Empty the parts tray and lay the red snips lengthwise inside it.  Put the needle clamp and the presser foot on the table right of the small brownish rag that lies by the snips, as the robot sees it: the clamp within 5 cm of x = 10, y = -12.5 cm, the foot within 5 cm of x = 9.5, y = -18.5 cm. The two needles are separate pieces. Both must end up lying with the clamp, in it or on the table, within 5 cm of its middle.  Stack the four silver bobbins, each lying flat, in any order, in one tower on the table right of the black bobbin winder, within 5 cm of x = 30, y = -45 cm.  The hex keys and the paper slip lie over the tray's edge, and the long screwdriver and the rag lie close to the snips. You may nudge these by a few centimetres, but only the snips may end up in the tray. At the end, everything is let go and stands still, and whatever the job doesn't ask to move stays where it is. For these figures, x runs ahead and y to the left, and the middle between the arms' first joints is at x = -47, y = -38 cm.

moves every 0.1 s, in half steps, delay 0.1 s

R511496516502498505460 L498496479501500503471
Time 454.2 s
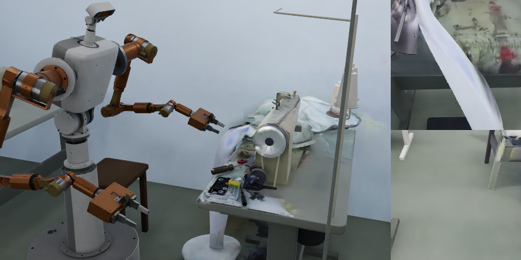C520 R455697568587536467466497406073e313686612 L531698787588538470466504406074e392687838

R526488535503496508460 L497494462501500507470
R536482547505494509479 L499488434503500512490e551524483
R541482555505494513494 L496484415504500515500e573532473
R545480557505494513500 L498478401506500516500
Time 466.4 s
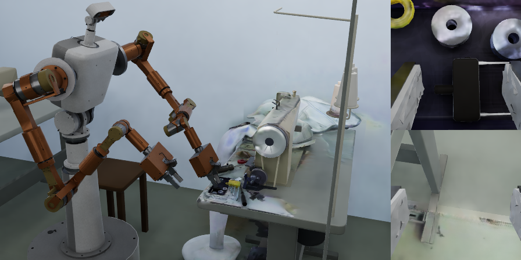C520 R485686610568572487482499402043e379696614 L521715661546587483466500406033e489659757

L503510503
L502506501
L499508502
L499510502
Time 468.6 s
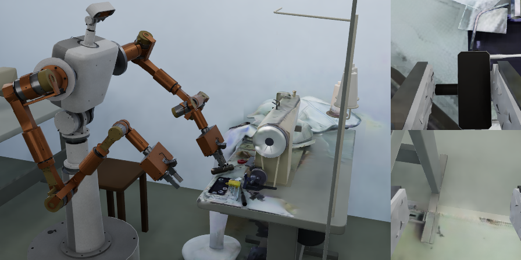C520 R485686610568572487482499402043e379696614 L531701691547587482465500406023e505658786

L536502616e501528607
L533504617
L534504616
L534504611
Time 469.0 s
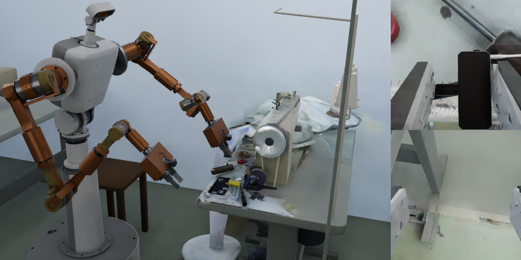C520 R485686610568572487482499402043e379696614 L539701719547587483465500406023e506662810

L524530579e481516577
L513556545e471526546
L500552520
L499538506
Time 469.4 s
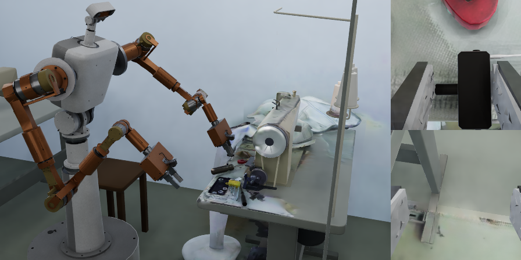C520 R485686610568572487482499402043e379696614 L541711728547587483466500406023e503665822

L500524500
L500518500
L500508500500500500514
L500500500500500500511
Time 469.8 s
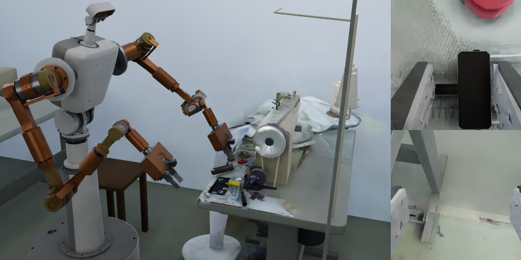C520 R485686610568572487482499402043e379696614 L542713728547587483466500406033e502666823

hold
hold
hold
hold
R513504515500498500487 L500484500
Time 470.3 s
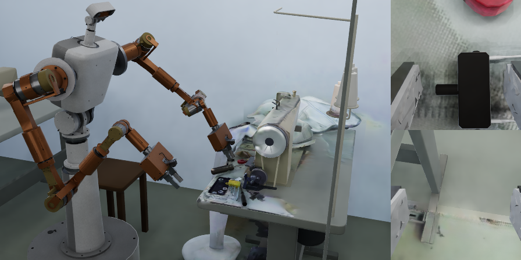C520 R486686610568572487483499401038e380696615 L541713728547587483466500406034e503665822

R526510529500496500487 L500466500
R546518549500494500500 L507452494500488509508
R563522565500492500500 L515444491500478520508
R571524577503490499500 L522458486499470528500
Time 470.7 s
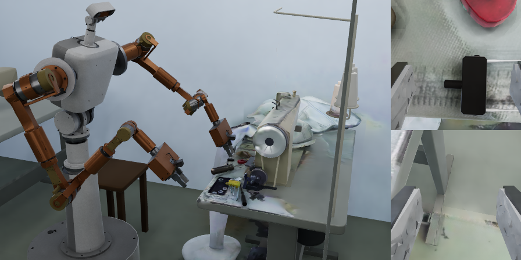C520 R497691622569572491488499401030e386695618 L543704727539591488477497403042e506662815

R576528581501490498500e545488513 L525478483498462534500
R577528582500492500500e551486507 L524488480497462536500
R578526580500490500500 L524492480497462536500e509486430
R578526580500490500500 L525502483498462534500e505486434
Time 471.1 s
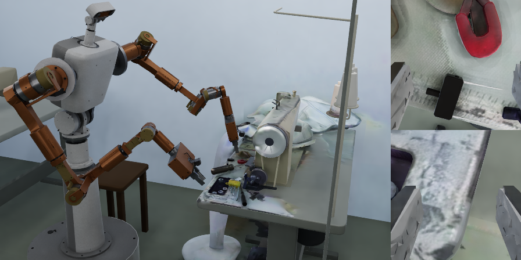C520 R514697639569572497495500400030e396691623 L549702724515599496508494401042e509658802

R577528582500490500500 L525510483497464531500
R566532568500492500500e549480504 L515524487498480519500
R553536554500494500500e540484494 L508534492500496504500
R526536525 L502528496
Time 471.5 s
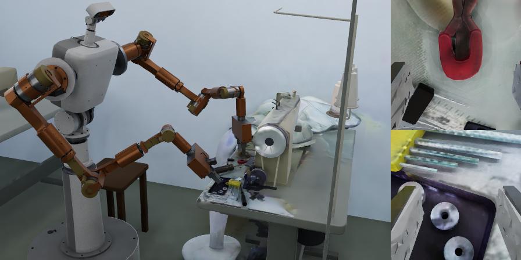C520 R526704653569572500500500400030e403689625 L552706722505600496521495402042e510657795

R505532504 L500520500
R500524496 L500510500
R500518491e500504476
R500508496e501502478
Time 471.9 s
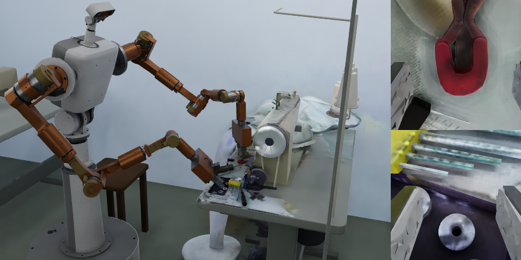C520 R526709653569572501501500400030e403688624 L552708722505600496522495402042e509658795

R500502496
hold
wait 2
R500504504
R499508506
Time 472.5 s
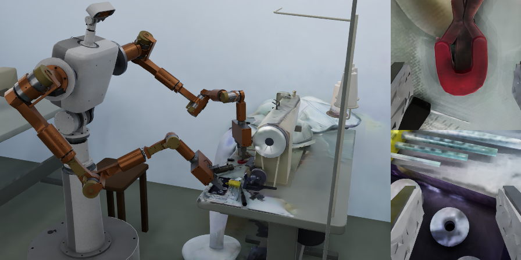C520 R527710652569572500501500400030e403689622 L552708722505600496521495402042e509658795

R500508504
R501510503
R499512502e502500486
R499510502e504500482
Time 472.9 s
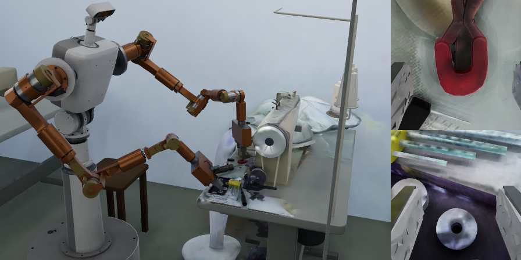C520 R526712654569572501501500400030e403689622 L552708722505600496521495402042e509658795

R499512497
R501510498
R500510500
R500510500
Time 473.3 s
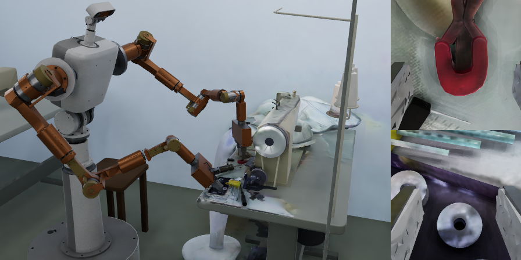C520 R527714653569572500501500400030e403689620 L552708722505600496521495402042e509658795

R500512500
R500510500
R500506500500500500484e504500486
R500502500500500500484e504498486
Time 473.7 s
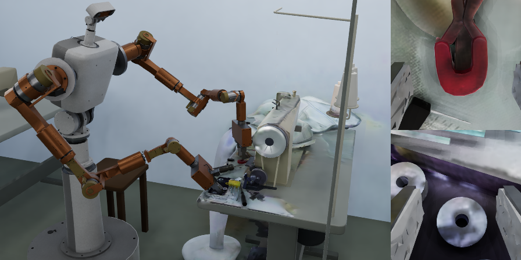C520 R526716654569572501501500400020e403689620 L552708722505600496521495402042e509658795

R501500498498500499494
R500500500500500500494
R500500500500500500494
R501500498498500499504
R500484500
R500468500
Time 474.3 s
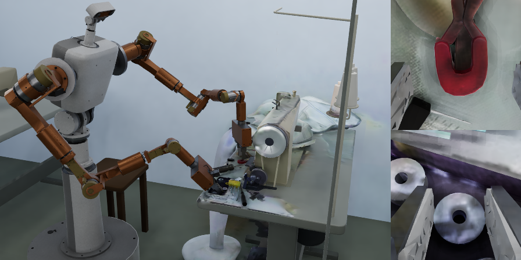C520 R526715653569572500501500400020e405688618 L552708722505600496521495402042e509658795

R511452490
R520440478
R545458452500496500500
R566482431500492500500
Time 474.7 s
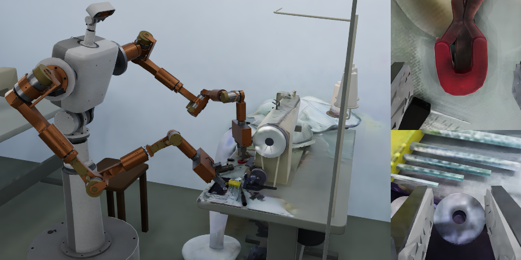C520 R531705649569572502503500400020e410686615 L552708722505600496521495402042e509658795

R572492420500492500500
R571496422500492500500
R565504441500494500500e534476487
R558512462e530478507
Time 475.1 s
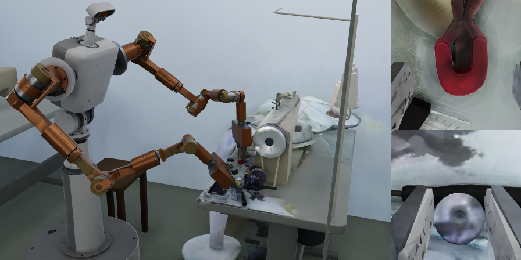C520 R547705632569572505508499400020e419680608 L552708722505600496521495402042e509658795

R552522492
R548528506
R534522506
R520516504
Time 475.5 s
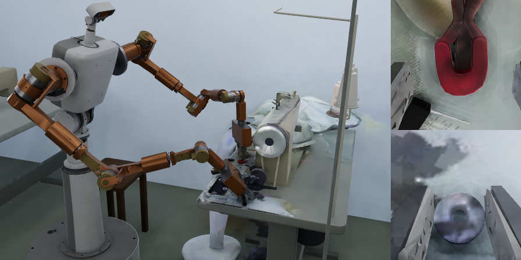C520 R556711631568573506508500400020e424676610 L552708722505600496521495402042e509658795

R510514502e500500520
R502512501e495504522
R501506503501500498514
R499504502500498500509
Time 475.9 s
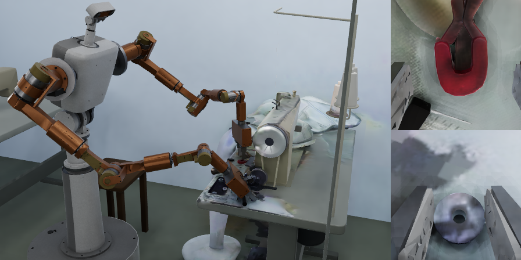C520 R557713632569572506509500400030e425675612 L552708722505600496521495402042e509658795

hold
hold
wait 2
R500482500
R501464498
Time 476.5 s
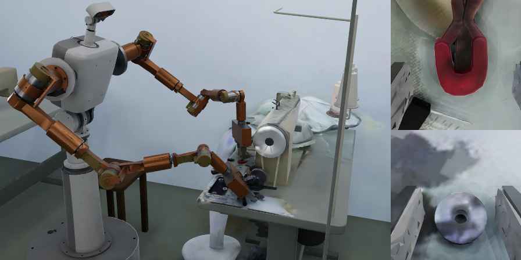C520 R557711633568573507510500400029e424676613 L552708722505600496521495402042e509658795

R472462514500508500500
R443466530501516503500
R421482546500520504500e454532560
R410494554499524506500e446534572
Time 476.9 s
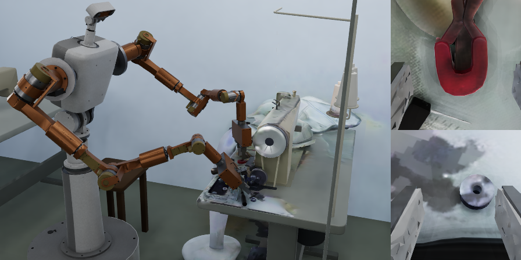C520 R544704639567574497496500400029e420679622 L552708722505600496521495402042e509658795

R422498577501526507500
R438496591501526507500
R459496602501524507500
R477494608502524505500e519468572
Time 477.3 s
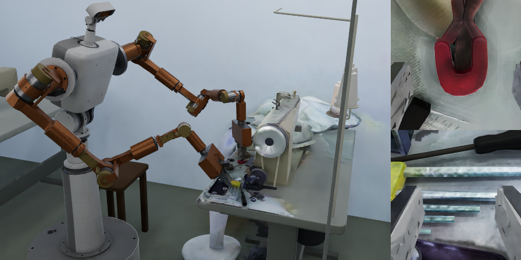C520 R533704658561578485475501403029e416678639 L552708722505600496521495402042e509658795

R484492611500524504500e532458567
R487490608498524505500
R490504587500518504500
R492518568501512503500
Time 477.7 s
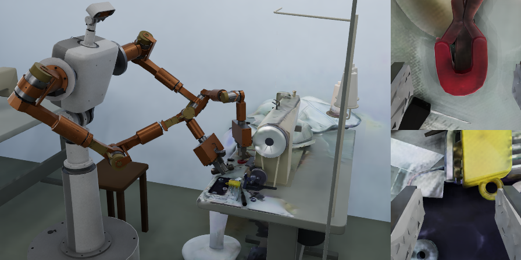C520 R530705679555580476460500408029e421671650 L552708722505600496521495402042e509658795

R495526531499506502500
R502524505
R500522496
R500516491e506506481
